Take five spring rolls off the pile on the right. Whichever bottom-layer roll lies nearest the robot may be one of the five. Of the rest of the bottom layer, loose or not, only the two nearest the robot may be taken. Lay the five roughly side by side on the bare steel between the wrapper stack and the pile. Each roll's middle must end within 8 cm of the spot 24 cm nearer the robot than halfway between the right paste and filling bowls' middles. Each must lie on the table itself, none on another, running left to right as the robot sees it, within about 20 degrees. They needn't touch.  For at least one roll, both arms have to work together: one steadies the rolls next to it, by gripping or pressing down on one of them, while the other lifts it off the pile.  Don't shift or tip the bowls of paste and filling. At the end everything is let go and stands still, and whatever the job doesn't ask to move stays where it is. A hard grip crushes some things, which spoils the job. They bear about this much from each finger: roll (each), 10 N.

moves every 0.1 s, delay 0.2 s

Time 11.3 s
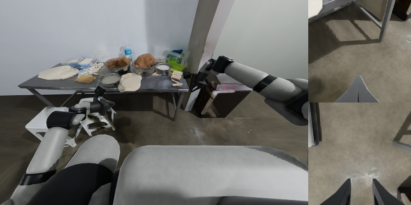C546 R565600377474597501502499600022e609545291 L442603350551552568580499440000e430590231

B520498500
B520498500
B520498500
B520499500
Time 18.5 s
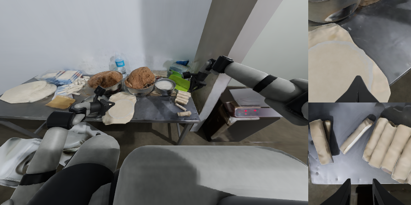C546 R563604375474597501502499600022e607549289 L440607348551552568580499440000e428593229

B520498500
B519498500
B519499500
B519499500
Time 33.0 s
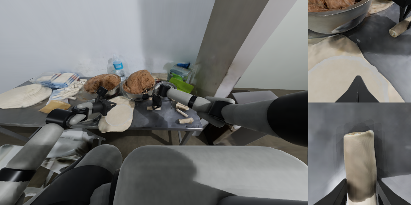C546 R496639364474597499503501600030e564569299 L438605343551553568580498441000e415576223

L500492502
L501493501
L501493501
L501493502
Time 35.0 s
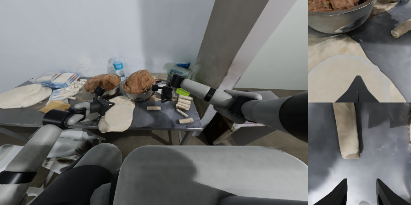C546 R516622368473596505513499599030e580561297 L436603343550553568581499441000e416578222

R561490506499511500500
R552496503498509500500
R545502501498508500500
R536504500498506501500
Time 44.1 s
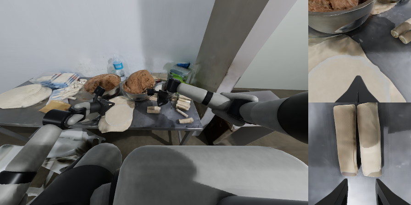C546 R509624361473596505509498600028e579563297 L436603343550553568581499441000e416578222

R563491507498512499492
R559495505497511499492
R551502502497509500495
R545504501497508500500
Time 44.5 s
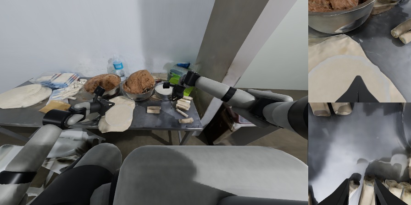C546 R534617366475596510525497597023e593558291 L436603343550553568581499441000e416578222

R534507499498506500500
R528509499498505500500
R520510498498502501500
R514510499
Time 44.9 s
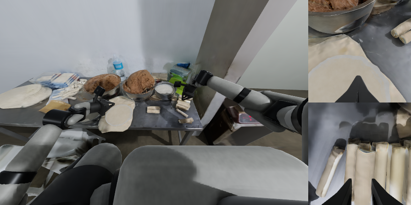C546 R551618368477597511535498594020e599557286 L436603343550553568581499441000e416578222

R508507498
R503503498
hold
hold
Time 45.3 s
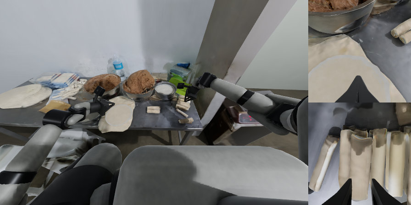C546 R555621367476597510536499593020e601558285 L436603343550553568581499441000e416578222

hold
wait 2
R501509501
R501519501500501500500
R500524499
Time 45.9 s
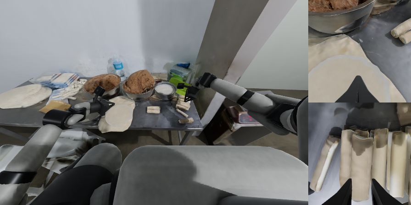C546 R555621367476597510536500593020e601558284 L436603343550553568581499441000e416578222

R497523498
R498517499
R498514499
R498511500
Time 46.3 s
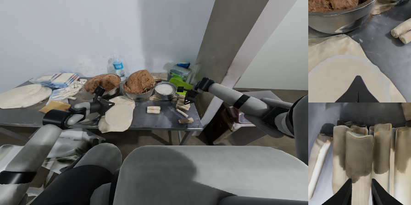C546 R556629368476597510537500593020e599561284 L436603343550553568581499441000e416578222

R498509500
R498504500
R498502500
hold
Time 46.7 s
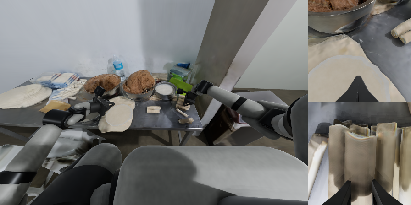C546 R556633368476597510537500593020e599563284 L436603343550553568581499441000e416578222

hold
R498500500500500500494
R497501500500500500493
R498496500
R499491499
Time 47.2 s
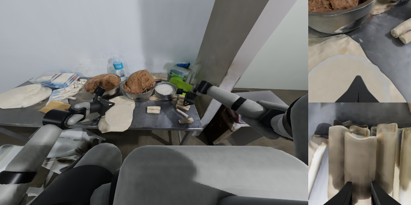C546 R556633368476597510537500593016e598564284 L436603343550553568581499441000e416578222

R500481500
R500473500
R500474500
R500480499
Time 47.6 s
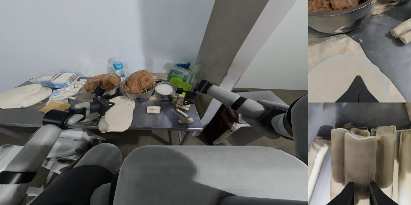C546 R556630368476597510538499593015e599563284 L436603343550553568581499441000e416578222

R500490498
R500495498
R499496498
R499497498
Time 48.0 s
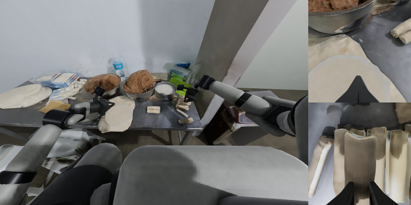C546 R556625368476596511537499593015e600560285 L436603343550553568581499441000e416578222

R499497498
R499497498
R499497499
R499498499
hold
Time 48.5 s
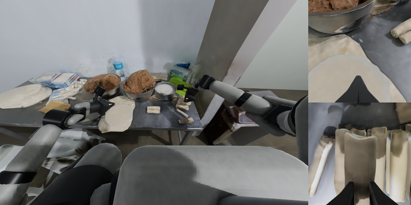C546 R556624368476597510537499593015e600559285 L436603343550553568581499441000e416578222

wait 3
R489497497500498500500
R477494495500495500500
R461494490500492500500
R452493489501491501500
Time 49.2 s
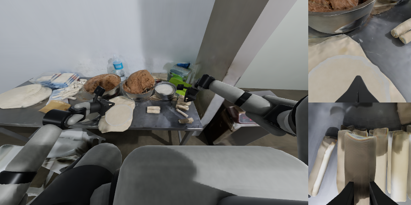C546 R554624367476597510536500593015e599559285 L436603343550553568581499441000e416578222

R444495486501489501500
R442497485501489500500
R439500484501488500500
R439501484501488501500
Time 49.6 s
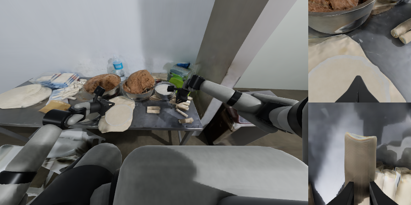C546 R536623362475597506524501597015e594560289 L436603343550553568581499441000e416578222

R442505485501489501500
R447509486501490500500
R454514487501494499500
R459516489502497500500
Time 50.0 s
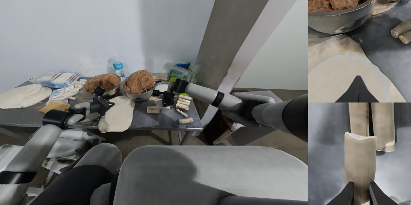C546 R512624354473596501508501600015e585562294 L436603343550553568581499441000e416578222

R467519493
R475525492
R485525494
R489521496
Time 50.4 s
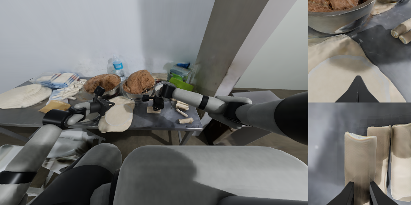C546 R497630350473596501503500600015e575567297 L436603343550553568581499441000e416578222

R494515499
R496511500
R497507500501499500511
R498505501501499500511
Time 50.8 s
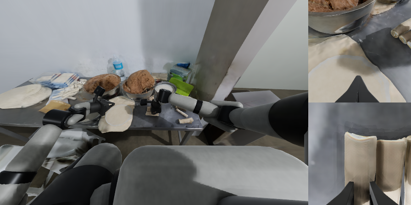C546 R495637349474596500504501600015e571571296 L436603343550553568581499441000e416578222

R498503500501499500507
R498502500
R498502500
R498502500
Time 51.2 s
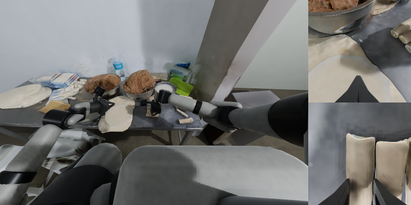C546 R495638349473596500504501600024e571571296 L436603343550553568581499441000e416578222

R498502500
R498502500
hold
hold
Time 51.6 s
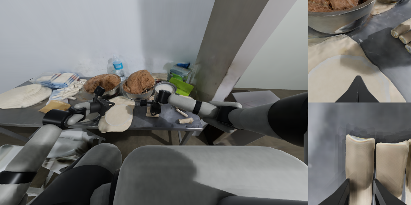C546 R494639349474596500504501600024e570572296 L436603343550553568581499441000e416578222

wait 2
R503488500
R506477501
R521467505500501500500
R534463510500502500500
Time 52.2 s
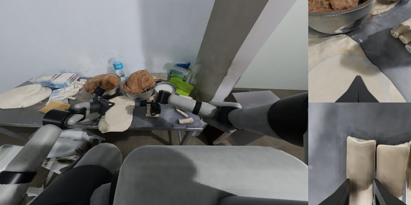C546 R494637349473596501503500600024e572571296 L436603343550553568581499441000e416578222

R552467516500508499500
R561471518500512499500
R565479517499513499500
R566485515499513499500
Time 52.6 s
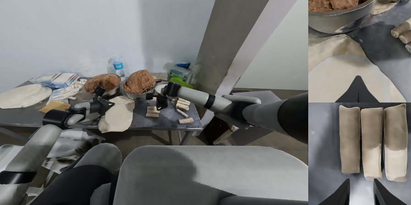C546 R507625353473596504508499600024e582564295 L436603343550553568581499441000e416578222

R562491513499512499494
R557495511498511500494
R549501507498509500500
R543503506499508500500
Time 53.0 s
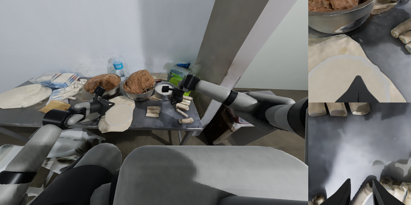C546 R532619360475596509525497597020e594559289 L436603343550553568581499441000e416578222

R534505505499507501500
R529507504499506501500
R521507502499503500500
R516507501
